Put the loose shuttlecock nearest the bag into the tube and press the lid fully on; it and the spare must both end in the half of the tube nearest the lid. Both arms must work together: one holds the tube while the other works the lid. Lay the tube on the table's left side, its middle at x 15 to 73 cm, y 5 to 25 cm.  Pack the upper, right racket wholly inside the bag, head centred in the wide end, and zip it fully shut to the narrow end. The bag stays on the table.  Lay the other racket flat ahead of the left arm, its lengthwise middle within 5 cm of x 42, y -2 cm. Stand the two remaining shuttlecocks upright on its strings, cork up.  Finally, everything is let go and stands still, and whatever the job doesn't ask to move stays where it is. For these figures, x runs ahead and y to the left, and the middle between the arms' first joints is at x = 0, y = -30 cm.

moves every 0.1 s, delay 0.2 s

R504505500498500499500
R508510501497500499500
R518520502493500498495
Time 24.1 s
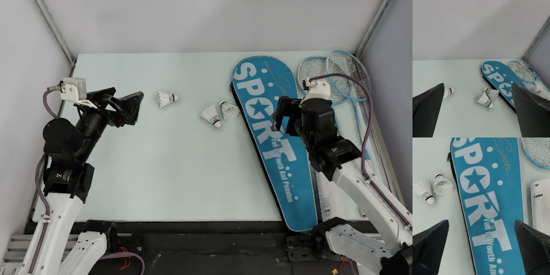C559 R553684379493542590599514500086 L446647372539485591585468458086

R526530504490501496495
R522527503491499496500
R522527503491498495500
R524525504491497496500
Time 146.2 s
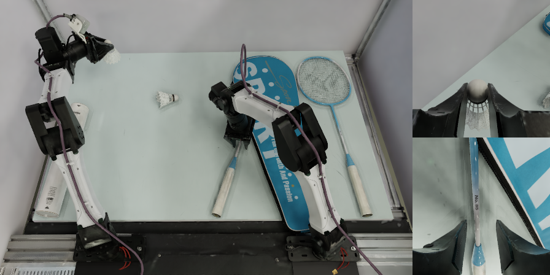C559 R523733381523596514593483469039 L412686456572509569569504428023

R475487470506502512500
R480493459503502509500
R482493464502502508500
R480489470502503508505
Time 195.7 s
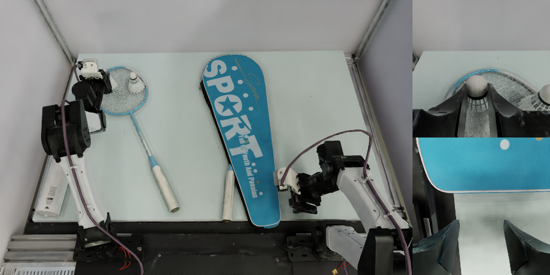C559 R557727328442581500502502600057 L401712447503498600600498497022

L499497501
L500497501
L499497501
L500497501
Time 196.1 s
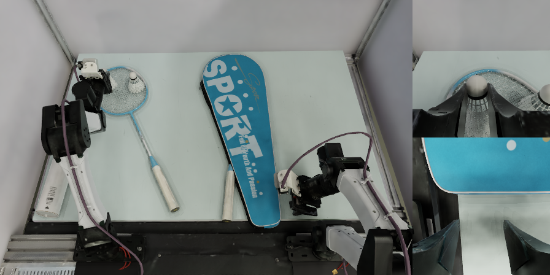C559 R557728327441581499501502600057 L401712447503498600600498497022

L499497501
L499497501
L500497501
L500498501
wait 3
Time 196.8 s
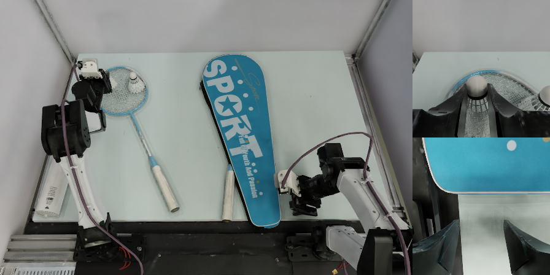C559 R557728327441581499501502600057 L401711447502498600600498498022

hold
R498500500500500502500
R495501499500500505500 L500501500
R490503498500499510500 L500503500
R486505498501498515500 L500506500
R486507499502497518500 L500509500
R487508500503496520500 L500511500
R491507501505495518500 L500513500
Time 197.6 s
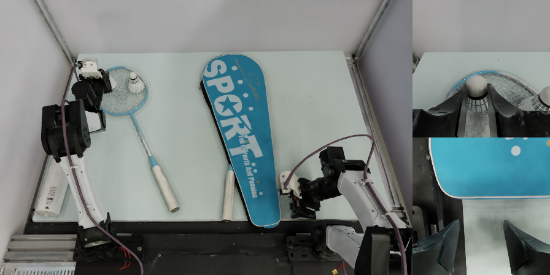C559 R555729325434575498502505600057 L401711447502497600600498498022

R494506501506495515500 L500515500
R497503501508495509500 L500514500
R499501500508496505500 L500512500
R499500500506496503500 L500509500
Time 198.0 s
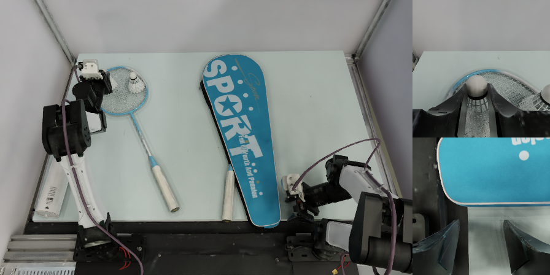C559 R554732323423564496502508600057 L401713447502497600600498498022

R499499500504497502500 L500507500
R498499500502498502500 L500507500500501500533
R498499499 L500507500500501500533
R498499498 L500507500500501500527
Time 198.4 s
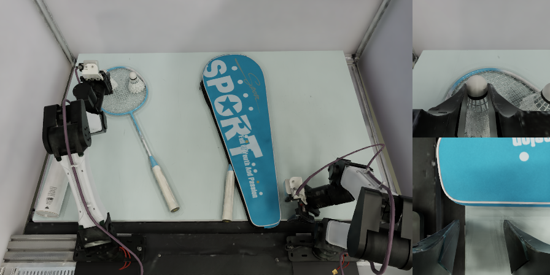C559 R554733323422562498499502600057 L401713447502497600600498498024

R498499498 L500508499
R498499498 L500506499
R499499498 L500503499
R499499498
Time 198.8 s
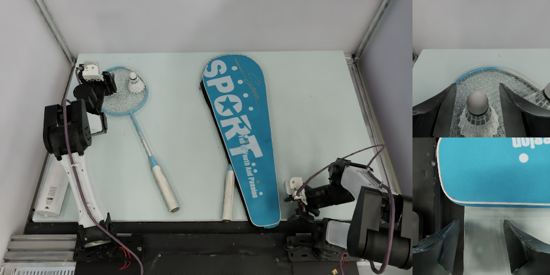C559 R554733323421561498498501600057 L400715447502497600600498498053

hold
L501501499
L502500495
L502498491
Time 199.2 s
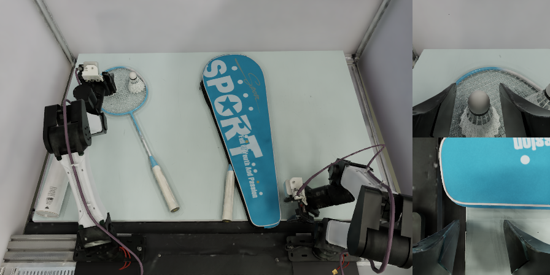C559 R553732323421561497498502600057 L400715447502497600600498498053

L502494481
L503490470
L503478466
L502460469503501501500
L508446477505502502500
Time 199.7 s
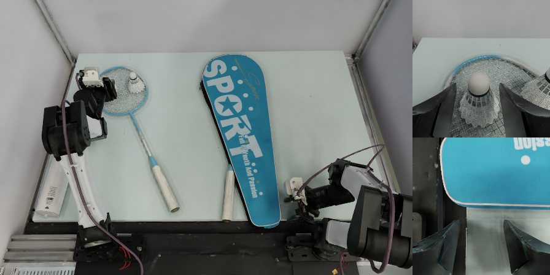C559 R553732323420561497498502600057 L400719442502502600600497498053

L514447480504503502500
L528460482501506501500
L539475482497509501500
L546488483494511501500
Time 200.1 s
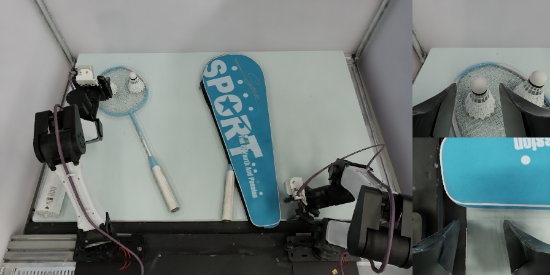C559 R553732323420561497498502600057 L400706436502496600600499498053

L553495483492512501500
L553496482492512502500
L552495480493512502500
L539496483494510502500
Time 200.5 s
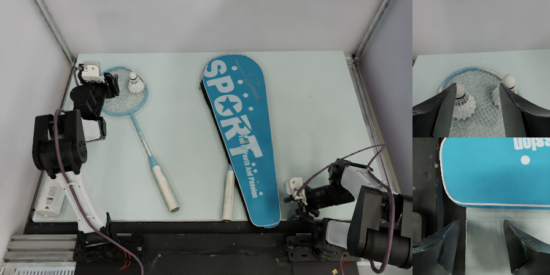C559 R553732323420561497498502600057 L412700433510498599599498490053

L538497481494510503500
L539499478494510504500
L547499474494512504500
L540498478495510504500
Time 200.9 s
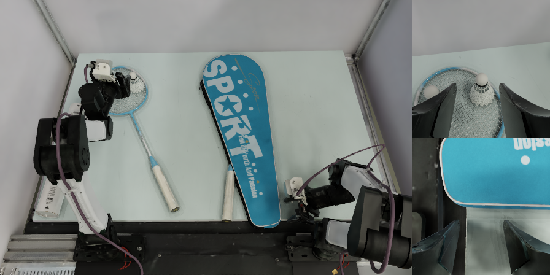C559 R553732323420561497498502600057 L423698430519501598598498481053

L538498477495510504500
L537500474495510504500
L543502469494512504500
L537501474495511504500
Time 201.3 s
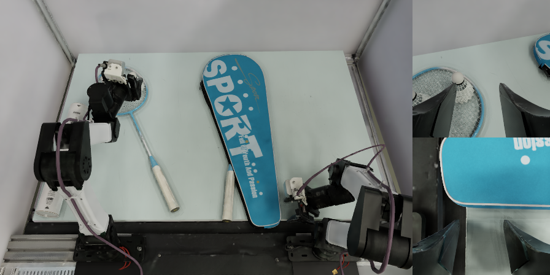C559 R553732323420561497498502600057 L434696426528504596596498472053

L536500473495511504500
L534502470495511504500
L540503464494512505500
L534503469495511504500
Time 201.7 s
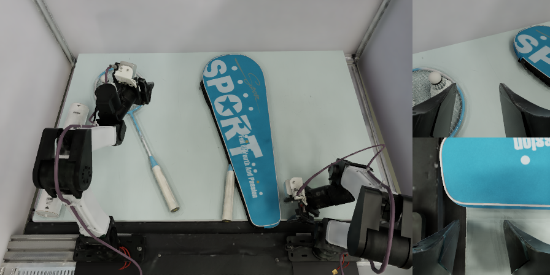C559 R553732323420561497498502600057 L444695421537507593593499463053

L533503468496511505475
L531506466495511505475
L536509460494513505481
L531506466495511505500
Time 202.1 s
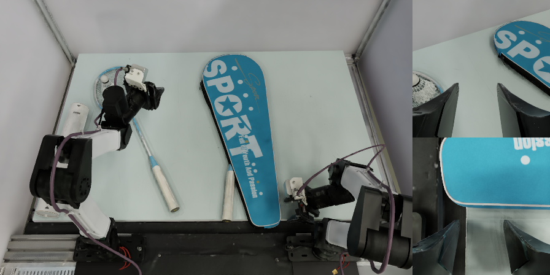C559 R553732323420561497498502600057 L454694415546510588589499454039

L529506465496511505472
L527509463495511505472
L532511456495513506482
L526509463496511505500
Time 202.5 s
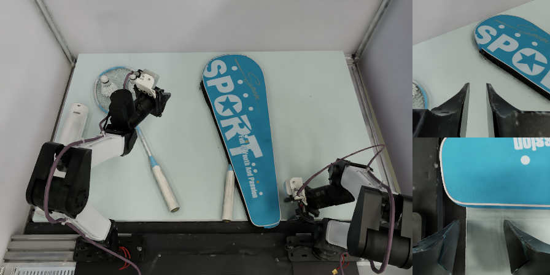C559 R553732323420561497498502600057 L463694407554514583584499446009

L524509462496512505500
L523511460496512505500
L528514453495514506500
L523512460496512505500
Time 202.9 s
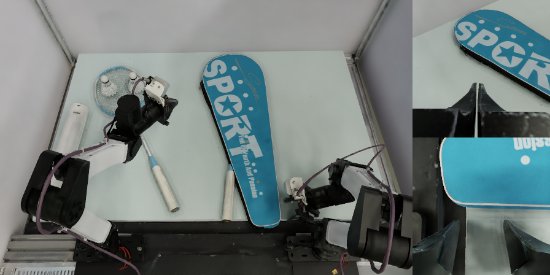C559 R553732323420561497498502600057 L471694399561516577578500438000

L521512459496512505500
L518515458496512506500
L522518449495514507500
L518514458496512506500
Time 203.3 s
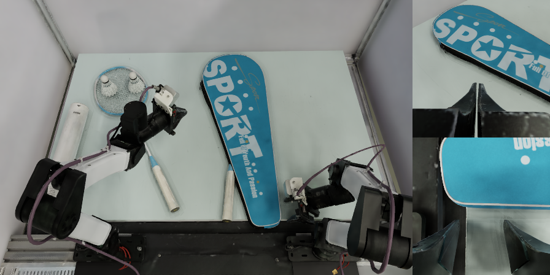C559 R553732323420561497498502600057 L479695390569519570571500430000

L515515458496512506500
L513518456496512506500
L516522447495515507500
L513518456496513506500
